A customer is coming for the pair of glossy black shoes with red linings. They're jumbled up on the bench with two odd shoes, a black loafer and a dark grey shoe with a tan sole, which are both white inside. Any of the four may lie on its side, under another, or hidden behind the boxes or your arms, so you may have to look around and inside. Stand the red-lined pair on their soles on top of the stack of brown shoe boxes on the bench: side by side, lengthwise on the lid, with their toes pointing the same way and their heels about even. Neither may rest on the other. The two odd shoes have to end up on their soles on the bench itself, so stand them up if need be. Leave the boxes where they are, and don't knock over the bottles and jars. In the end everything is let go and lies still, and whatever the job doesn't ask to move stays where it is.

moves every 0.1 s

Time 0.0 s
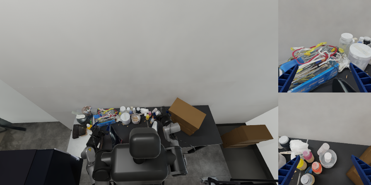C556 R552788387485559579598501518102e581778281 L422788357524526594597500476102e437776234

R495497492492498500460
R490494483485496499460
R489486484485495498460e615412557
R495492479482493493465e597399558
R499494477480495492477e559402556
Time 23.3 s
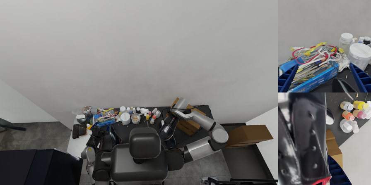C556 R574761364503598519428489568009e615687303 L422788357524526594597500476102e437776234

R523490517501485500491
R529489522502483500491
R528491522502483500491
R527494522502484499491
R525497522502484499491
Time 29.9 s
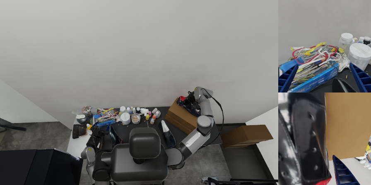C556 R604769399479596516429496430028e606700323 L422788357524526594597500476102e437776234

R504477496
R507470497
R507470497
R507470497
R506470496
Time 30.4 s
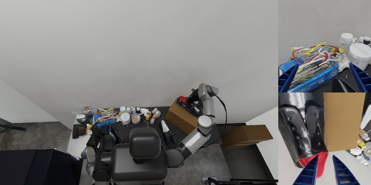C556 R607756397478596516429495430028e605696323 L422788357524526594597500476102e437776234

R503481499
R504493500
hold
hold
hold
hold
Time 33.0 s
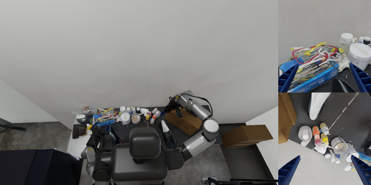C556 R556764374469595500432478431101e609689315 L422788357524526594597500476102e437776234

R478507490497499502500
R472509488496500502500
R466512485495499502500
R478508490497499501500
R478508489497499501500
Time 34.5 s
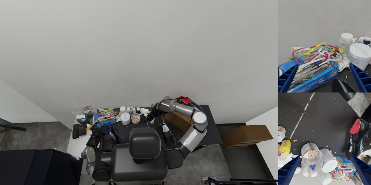C556 R518777355462591482433460438101e597693329 L422788357524526594597500476102e437776234

R480509488497500501500
R480509488497501501500
R474511486496502501500
R469514481495500501500
R481510488e491511509
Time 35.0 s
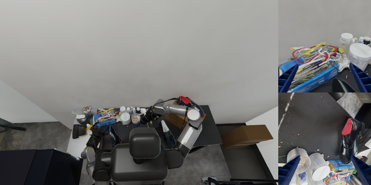C556 R506782348460589477433455442101e591696334 L422788357524526594597500476102e437776234

R481510488497501501500e492513509
R474511485496502502500
R469514480495501502500
R481510487497500500500
R481510487497501500500
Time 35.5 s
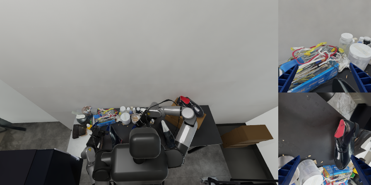C556 R495787341458587472432450447101e584701338 L422788357524526594597500476102e437776234

R475511486496502501500
R470514482495502501500e481517511
R481510489497502501500e489514507
R479509488496502502500
R475512486495503501500
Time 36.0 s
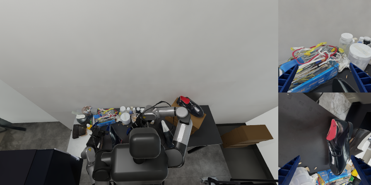C556 R484793334456584468430445453101e576707342 L422788357524526594597500476102e437776234

R471516481494503501500
R481510488497502501500
R482511488496503501500
R476514486494505502500e485521504
R473516483493504502500e483525504
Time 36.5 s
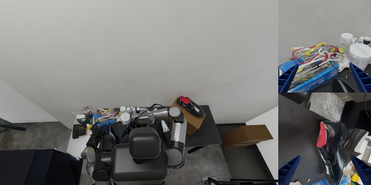C556 R472799326452580463429440463101e568713344 L422788357524526594597500476102e437776234

R481510488495503501500
R485509492495504501500
R486510493495504501500
R488510492495504501500
R490507493496503501500
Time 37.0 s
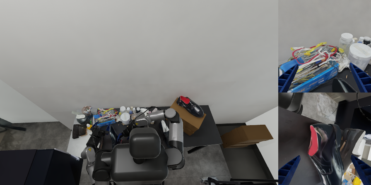C556 R465804322449576460428437472101e562720345 L422788357524526594597500476102e437776234

R492506495497503501500
R493505496497502501500
R495505496498502500500
R495504497498502500500
R495503497e499510499
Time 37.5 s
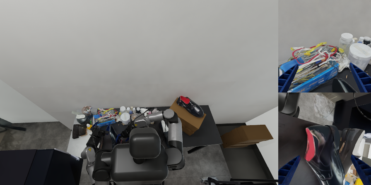C556 R462806320447574459427435477101e561723345 L422788357524526594597500476102e437776234

R495503497498501501500e500511498
R495502497497502501500
R498502499
hold
hold
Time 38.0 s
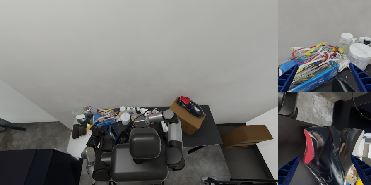C556 R461807319446573458427434479101e560726344 L422788357524526594597500476102e437776234

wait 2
R493508495
R486516490
R483520487
R483521488
R482518488
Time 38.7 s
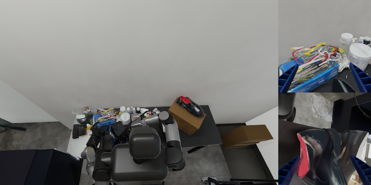C556 R454815314446573458427434480101e553731343 L422788357524526594597500476102e437776234

R483515488500501500500
R489509493
R490503495e493507497
R488499497e492506497
R487497494
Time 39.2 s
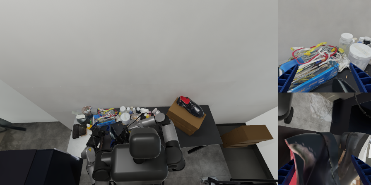C556 R448818310445573458427434481101e547734341 L422788357524526594597500476102e437776234

R493499497
R494497498
R494496499
R493496499
R493496499
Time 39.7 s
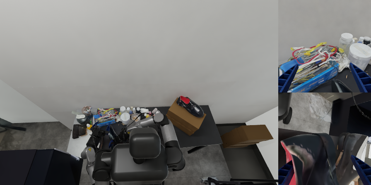C556 R445817309446573458427434481101e544734341 L422788357524526594597500476102e437776234

R493496499
R493496499
R495497499
R498498500
R499498500
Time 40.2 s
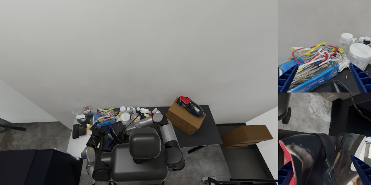C556 R443816308446573458427434481101e543733341 L422788357524526594597500476102e437776234

hold
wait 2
R499499500500500501460
R499499500500500501460
R500500500500500500460
R500500500500499500460
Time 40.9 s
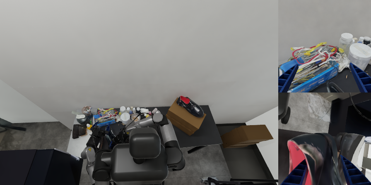C556 R443815308445573458428434480049e543733341 L422788357524526594597500476102e437776234

R500500500500499500460
R500500500500500500460
R500501500500500500475
R503503500500500499482
R503503500500500499483
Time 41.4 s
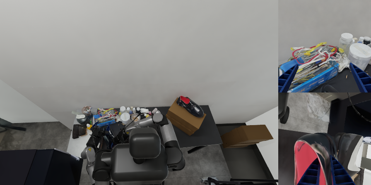C556 R442815308444572458428433480017e542733341 L422788357524526594597500476102e437776234

R503503501500500499483
R502502501500500499483
R502498501
R502494501
R503489501
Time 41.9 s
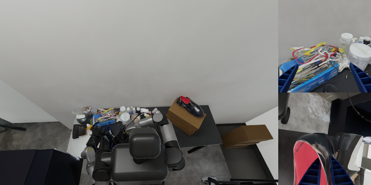C556 R443814308445573458427434481012e543732341 L422788357524526594597500476102e437776234

R502486501501500500486
R505478504501500501492
R509473507500499501493
R516467513500500501494e526487505
R519463515500500502495
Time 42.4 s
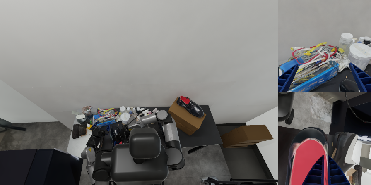C556 R450803312447574458426436480005e549726344 L422788357524526594597500476102e437776234

R510474510500501503495
R500488503
R496494499
R496495500
R496495500
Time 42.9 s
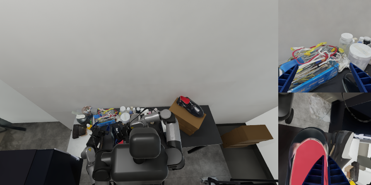C556 R452800314446573458427435481005e554724344 L422788357524526594597500476102e437776234

R496495500
R497496500
R498498501
hold
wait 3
R500483502494505497495
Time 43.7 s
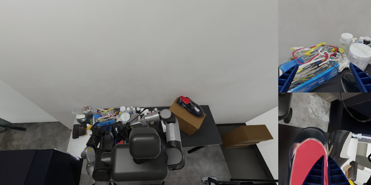C556 R452798313445572458427434483005e554723345 L422788357524526594597500476102e437776234

R501467504489509494495
R502458508488511493495
R504460509487512493495
R508462510487512493495e511490500
R510463512487511493495e512491500
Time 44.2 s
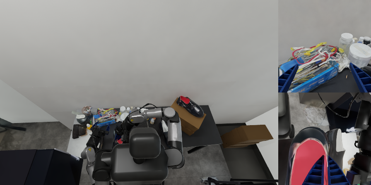C556 R454779317446569452417445512005e558715345 L422788357524526594597500476102e437776234

R514464513487511493495
R518466515488512492495
R523471518488512491495
R527475519488511490495
R530482519489511490495
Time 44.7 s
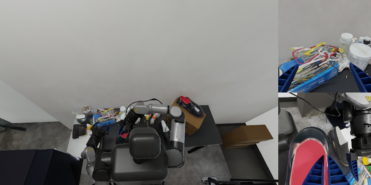C556 R465764324448567448415465539005e565709344 L422788357524526594597500476102e437776234

R530486519490511491495e520498496
R522491513493508493495e514502497
R522495513494508494495
R528497514493509492495
R526498514493508492495
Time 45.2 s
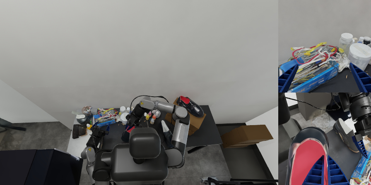C556 R478761332449568447419482556005e573707343 L422788357524526594597500476102e437776234

R526500513494508492495
R530502514493509491495
R528503514494509492495
R527503513495509491495
R532503514495510490495
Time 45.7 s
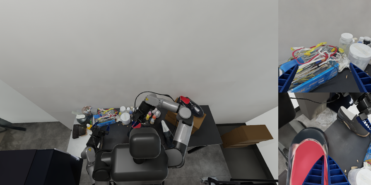C556 R491762340452571449427500568005e579705341 L422788357524526594597500476102e437776234

R529502513496509492495
R528502513496509491495
R531502513496510490495
R527502513498509491495
R528502513498510491495
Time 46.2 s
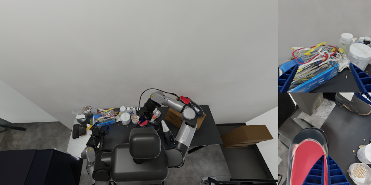C556 R505763347455576453440513579005e585701338 L422788357524526594597500476102e437776234

R532501513498511490495e510484491
R529501512499510491495e508484492
R528500512500510491495
R531500513500511490495
R527500511500509492495
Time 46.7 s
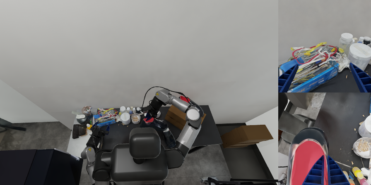C556 R519763354460583461458521588005e589695334 L422788357524526594597500476102e437776234

R526500511501510492495
R532500512502513490495
R527499509501510493495e507485489
R526498509502510493495e506485489
R531498512503512491495
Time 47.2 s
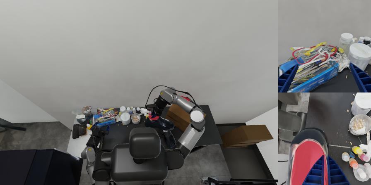C556 R532763361465589472479521595005e594690330 L422788357524526594597500476102e437776234

R525498509502509493495
R524498508503510494495
R531498511504513492495
R525498507503510494495
R523497507504510494495
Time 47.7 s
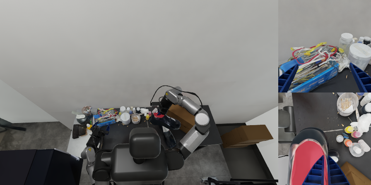C556 R544762367471595485500516599005e599687324 L422788357524526594597500476102e437776234

R530497510505513493495
R524497507504509495495
R523497506504510495495
R529496510506514494495
R523496507505510496495
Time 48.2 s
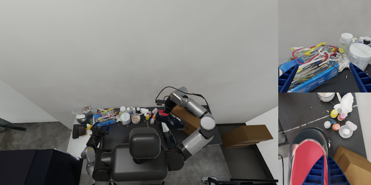C556 R557760373478598500521505598005e604685318 L422788357524526594597500476102e437776234

R521496506505508497495
R528496509506512495495e513505487
R526497508505510496495e511506489
R524498506503507498495
R531497509503507498495
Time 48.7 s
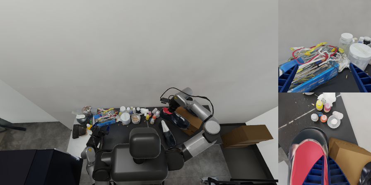C556 R569758378484598512536494593005e609686313 L422788357524526594597500476102e437776234

R537496512504509498495
R524499507502506498495
R524501507
R529501509
R534501510
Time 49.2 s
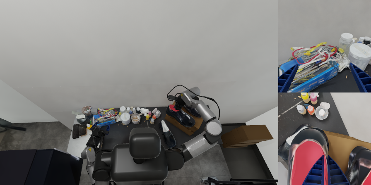C556 R583757384487598516541490591005e610687311 L422788357524526594597500476102e437776234

R524501507
R518506505
R515510503
R514511503
R511509502
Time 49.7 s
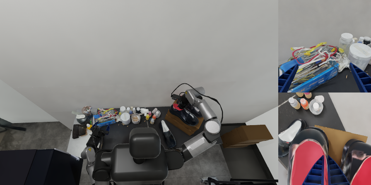C556 R591760387487598516541490591005e610688313 L422788357524526594597500476102e437776234

R509507502
R508506501
R506505501
R506505500
R506505500
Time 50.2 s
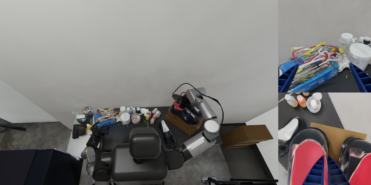C556 R594762388487598516541491591005e610689314 L422788357524526594597500476102e437776234

R506505500
R504504500
R502503499
R501502499
R501501499
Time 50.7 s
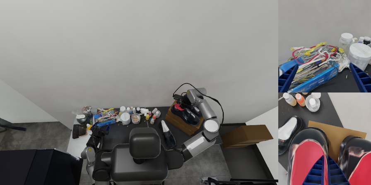C556 R596763389487598516542491590005e610690314 L422788357524526594597500476102e437776234

R501501498
R501501498
hold
hold
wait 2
R501502501501502500495
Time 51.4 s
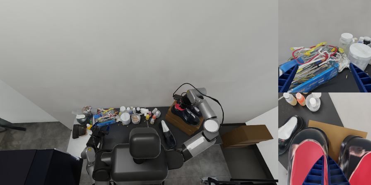C556 R596763389487598516542491590005e610690314 L422788357524526594597500476102e437776234

R502505502501503499495
R504506502500503498495
R503504501
R502503501501502499495
R503504502501503499495
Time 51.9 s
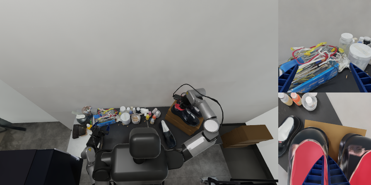C556 R597765389490598517546489588005e610690314 L422788357524526594597500476102e437776234

R503506501500502498495
R502506501
R500506501
R500506501
R500506500
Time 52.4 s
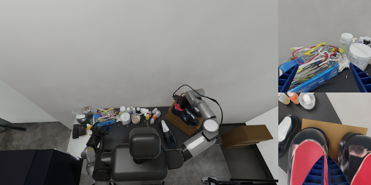C556 R597767390491598517547489587005e610691314 L422788357524526594597500476102e437776234

R500504500
R500503500
R500503500
R500503500
R500502500
R500500500
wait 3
R500500500500500500524
R500500500500500500524
R500500500500500500518
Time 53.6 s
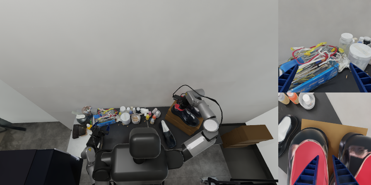C556 R597768390491598518547489587027e610691314 L422788357524526594597500476102e437776234

hold
hold
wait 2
R501488498
R502477496
R503469497
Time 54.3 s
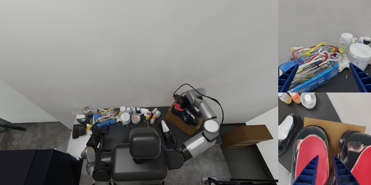C556 R598762388492598517547489588028e610689313 L422788357524526594597500476102e437776234

R503468496
R505463498
R507458500
R509454502
R510453503
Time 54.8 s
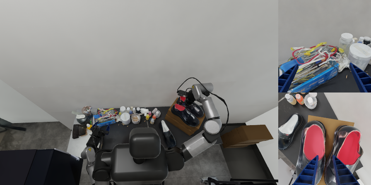C556 R601744387490598516546490588028e608684313 L422788357524526594597500476102e437776234

R509470503
R507487502
hold
hold
hold
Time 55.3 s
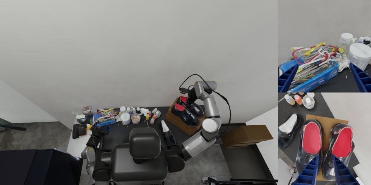C556 R603738388491598518547488587028e604679313 L422788357524526594597500476102e437776234

hold
hold
hold
hold
hold
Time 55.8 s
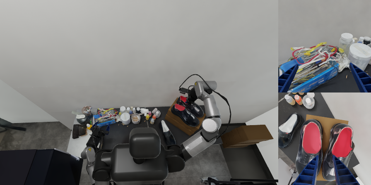C556 R603738388491598518547488587028e604679313 L422788357524526594597500476102e437776234

hold
hold
hold
hold
hold
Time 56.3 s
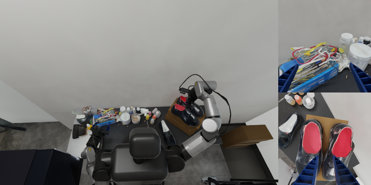C556 R603738388491598518547488587028e604679313 L422788357524526594597500476102e437776234

done
